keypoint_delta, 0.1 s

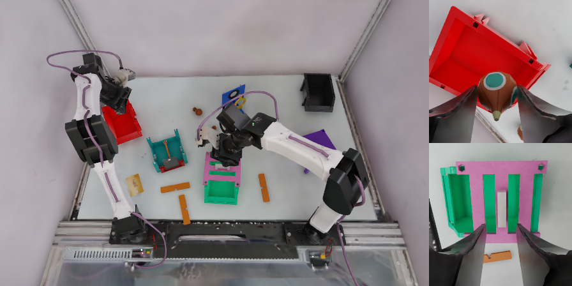R 13 799 395, -52 85 4, 7 0 100, 34. L -404 826 644, 18 92 35, 84 4 -54, 43. Camera 968, -2 87 50, 100 3 0

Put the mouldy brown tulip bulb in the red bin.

R500500500500500505500500496 L489520497472499515545504469
